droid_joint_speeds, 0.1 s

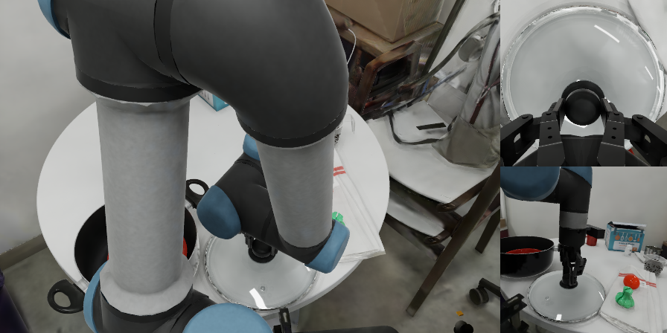R joints -227 -77 151 -164 -90 -12, 303 -131 62, 0 1 -100, -57 -82 0, 41. Camera -199 30 851, 67 -18 -72, -26 -97 0

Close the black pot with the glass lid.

[0.01, 0.00, -0.01, 0.00, 0.00, 0.01, 0.99]
